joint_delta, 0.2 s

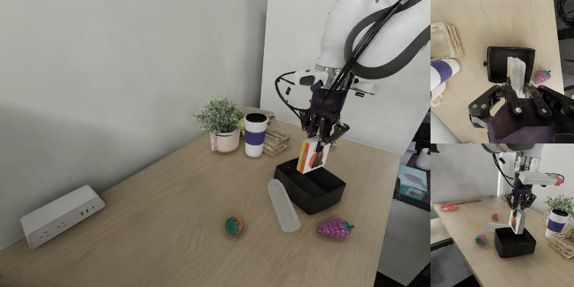R joints 9 17 -12 -120 7 137 -76, 582 -28 176, 1 1 -100, -92 39 0, 26. Camera 476 525 501, 56 -64 -53, -77 -64 -4

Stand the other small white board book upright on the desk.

R502502497507496490502474
